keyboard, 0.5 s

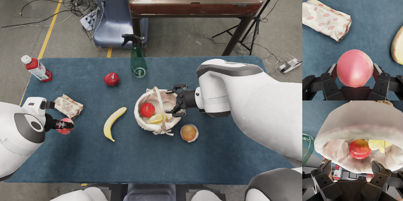R 52 708 296, -79 60 15, -9 14 -99, 80. L -411 720 193, 13 98 17, 99 -12 -10, 65. Camera 852, -3 92 39, 100 3 0

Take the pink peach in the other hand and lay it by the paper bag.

R> f1 s2 L> a28 f40 s5 i1 j5 x40
